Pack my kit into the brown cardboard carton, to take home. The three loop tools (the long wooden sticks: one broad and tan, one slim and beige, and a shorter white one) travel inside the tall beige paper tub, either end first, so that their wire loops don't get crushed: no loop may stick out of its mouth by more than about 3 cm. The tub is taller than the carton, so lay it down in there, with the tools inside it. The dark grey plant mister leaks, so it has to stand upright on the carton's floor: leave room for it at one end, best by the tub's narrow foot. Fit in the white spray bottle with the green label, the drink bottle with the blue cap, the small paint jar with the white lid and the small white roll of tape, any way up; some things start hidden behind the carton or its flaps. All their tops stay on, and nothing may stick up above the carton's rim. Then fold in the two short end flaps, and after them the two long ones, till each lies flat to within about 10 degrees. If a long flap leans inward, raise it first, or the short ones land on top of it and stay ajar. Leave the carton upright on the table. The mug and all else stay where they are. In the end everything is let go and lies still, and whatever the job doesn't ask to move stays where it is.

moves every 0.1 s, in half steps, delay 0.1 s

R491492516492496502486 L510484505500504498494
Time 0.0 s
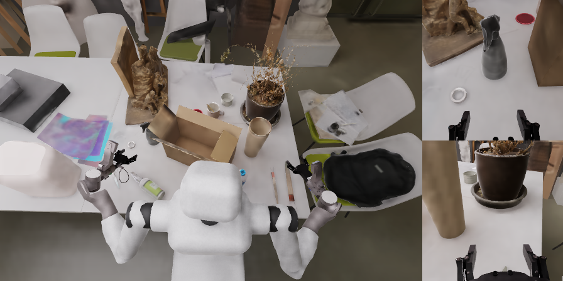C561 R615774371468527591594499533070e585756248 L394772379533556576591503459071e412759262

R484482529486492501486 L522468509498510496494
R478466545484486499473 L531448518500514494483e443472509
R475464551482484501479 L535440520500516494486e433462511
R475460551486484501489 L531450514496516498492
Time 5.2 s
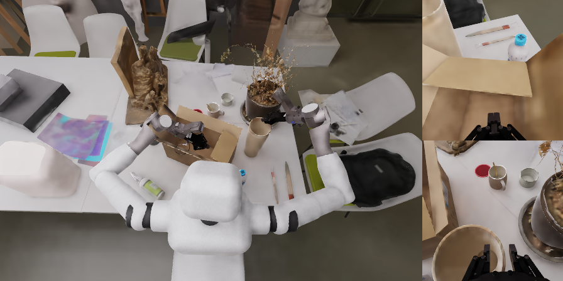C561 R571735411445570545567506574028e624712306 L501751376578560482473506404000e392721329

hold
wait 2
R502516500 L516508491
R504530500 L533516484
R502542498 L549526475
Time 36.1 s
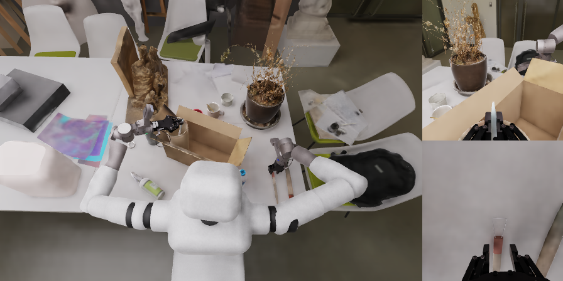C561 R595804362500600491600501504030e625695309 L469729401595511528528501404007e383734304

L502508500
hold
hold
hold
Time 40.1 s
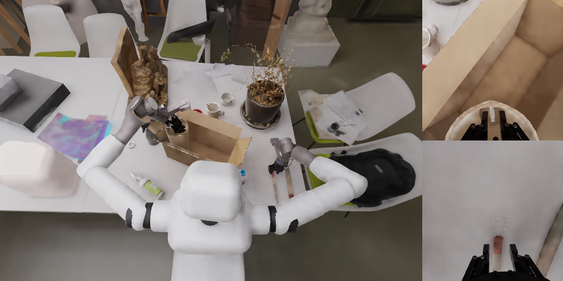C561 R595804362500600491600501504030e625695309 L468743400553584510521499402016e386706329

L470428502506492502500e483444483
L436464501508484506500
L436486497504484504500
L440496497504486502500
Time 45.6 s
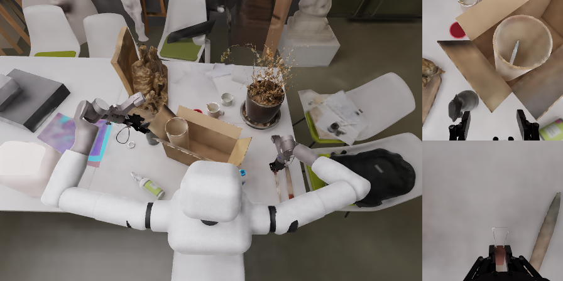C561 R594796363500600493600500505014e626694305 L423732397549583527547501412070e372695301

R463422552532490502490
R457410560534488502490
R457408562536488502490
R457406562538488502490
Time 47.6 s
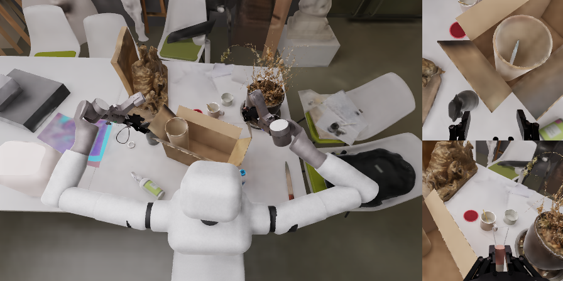C561 R540706405461547579585487551014e627687302 L423732397549583527547501412070e372695301

R410426491519478515490e488504537
R416452494511484515490
R426466498507488514490
R432470500507490516490
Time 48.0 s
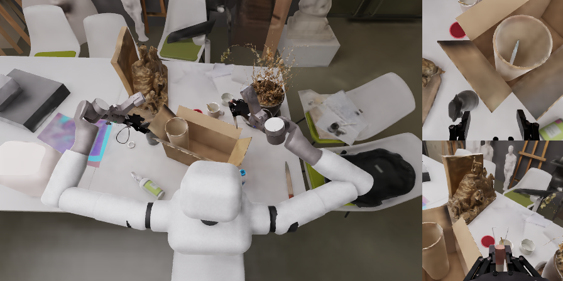C561 R523692403446532578579488560014e624686308 L423732397549583527547501412070e372695301

R458484500503494510490
R454492502501496510490
R438486505503496518490
R424488502503494520490e469516554
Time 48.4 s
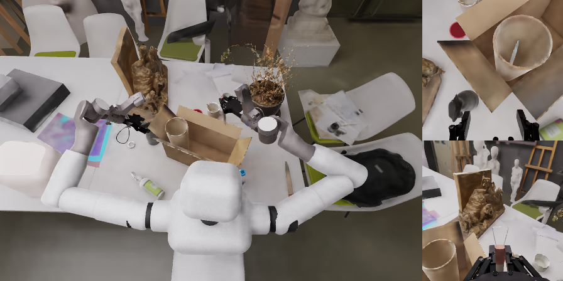C561 R512687404440523577578494563014e621686315 L423732397549583527547501412070e372695301

R452496502501496512490e480518537
R450502503499496514490
R439498509499498520490
R424504506497496522490
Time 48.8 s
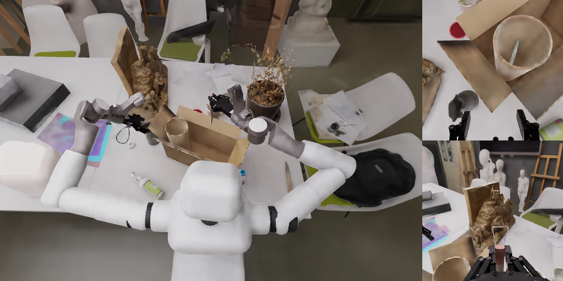C561 R500685405436514575576503564014e616688323 L423732397549583527547501412070e372695301

R450504505497498514490
R450506505497498514490e466526538
R439502511499500522490e453536548
R424510506497498524490
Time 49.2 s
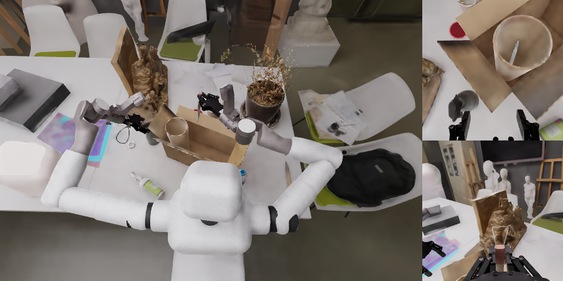C561 R489684406434506575575514565014e608691332 L423732397549583527547501412070e372695301

R448510503497498514490
R450518503497498510490
R442524507497498512490
R432534502495496510490
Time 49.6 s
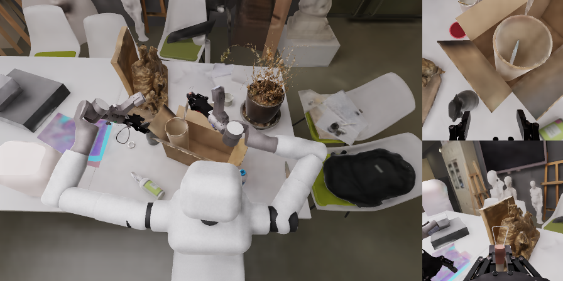C561 R477686408433499574572523565014e599696340 L423732397549583527547501412070e372695301

R448548501494496498490e457534524
R458562498495494488490e469530514
R468558498497496488490
R472560497497496484490
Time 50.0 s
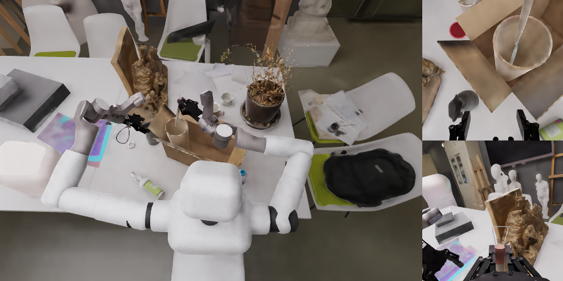C561 R467695408431503572571523567014e591701344 L423732397549583527547501412070e372695301

R472568495497496480490
R476558495497496482490
R476558495497494482490
R474562497497494480490e478518509
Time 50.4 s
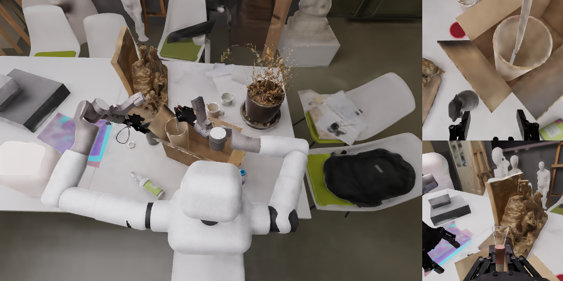C561 R462708407430514570571515569014e587702346 L423732397549583527547501412070e372695301

R476556497499496482490e478520507
R476552495497496486490
R480550495497496486490
R482544495499496488490
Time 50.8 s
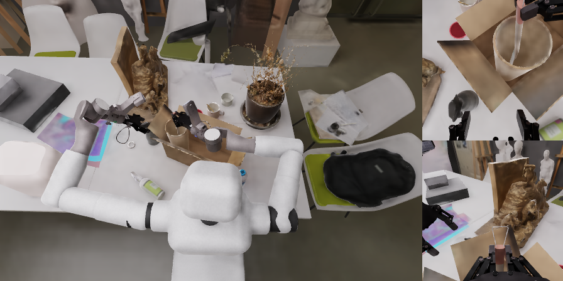C561 R458719406430524567570507571014e583704348 L423732397549583527547501412070e372695301

R486534497499498490490
R488526497498498492490
R490522497498498494490
R492520498
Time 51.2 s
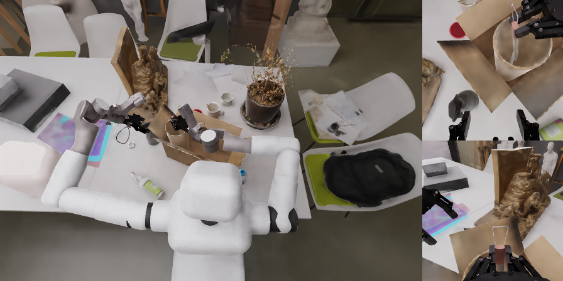C561 R456726405431529566570503572014e580704349 L423732397549583527547501412070e372695301

R492516498500498496490
R492516498
R492514500498498496490
R494516498498498494490
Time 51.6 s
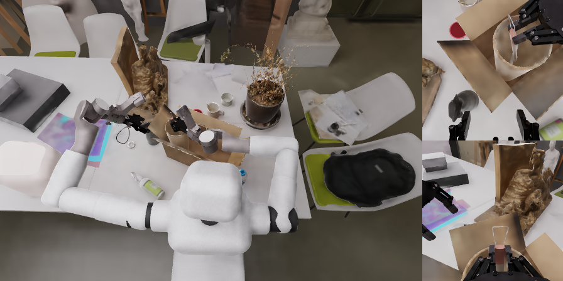C561 R454729405431531565569501572014e579704349 L423732397549583527547501412070e372695301

R494512498e494512500
R496504500e496512500
hold
hold
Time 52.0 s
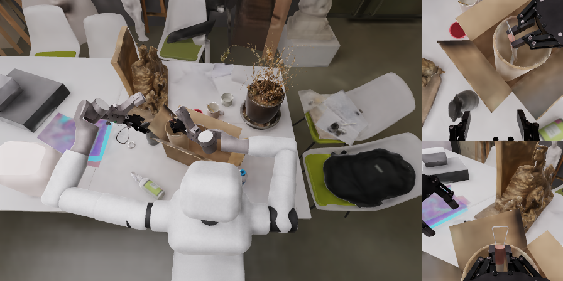C561 R454730405431533565569500573014e578705349 L423732397549583527547501412070e372695301

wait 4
R498508500492500494509
R498516500487500485500
R498514504483500479500
R498516504477500475500
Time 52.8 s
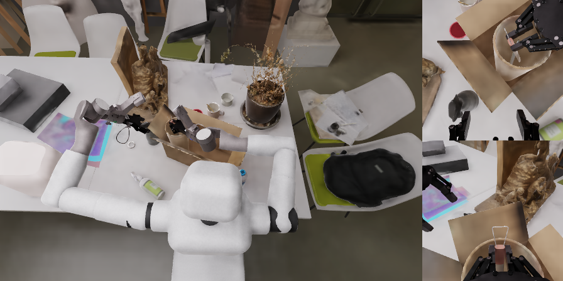C561 R454734405434544561568500573014e576703350 L423732397549583527547501412070e372695301

R498514506475500475500
R498516506477500473500
R498518508477500473500
R496518506475500473500e440480505
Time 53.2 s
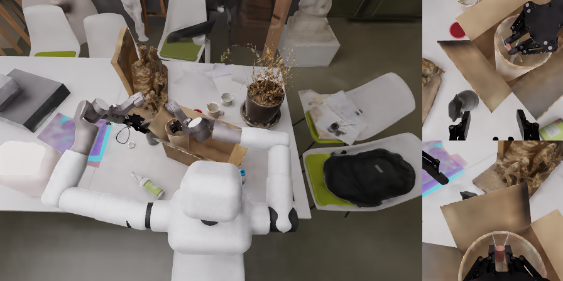C561 R454740405445567550568500573015e567697352 L423732397549583527547501412070e372695301

R496526508479502477500e444490503
R494536506483502483500
R498544504489500487500
R500546502494500492500
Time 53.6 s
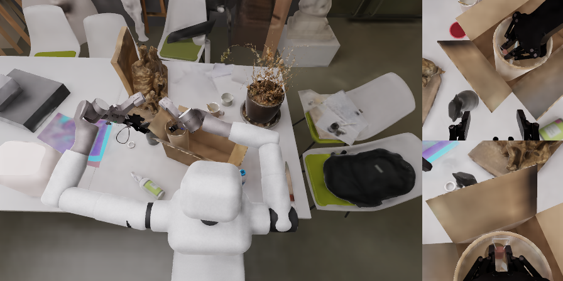C561 R453747406457581540568500573015e557695352 L423732397549583527547501412070e372695301

R500548500
R500548498
R500530500498500500514
R502512500498500500508
